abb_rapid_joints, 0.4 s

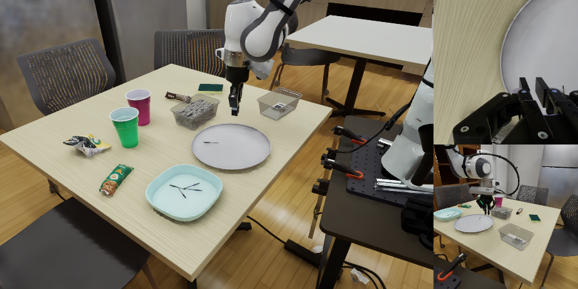R joints -16 22 10 -131 -9 153 -11, 535 -49 93, 2 0 -100, -19 98 -1, 16. Camera 215 790 583, 35 -74 -58, -91 -42 -1
MoveAbsJ [-16.3,22.0,10.1,-130.6,-9.2,153.0,-11.4], vmax, fine, tool0;
g_MoveTo 16.1;

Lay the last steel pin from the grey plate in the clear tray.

MoveAbsJ [-10.6,29.5,11.7,-121.4,-12.1,149.7,-10.5], vmax, fine, tool0;
g_MoveTo 15.6;
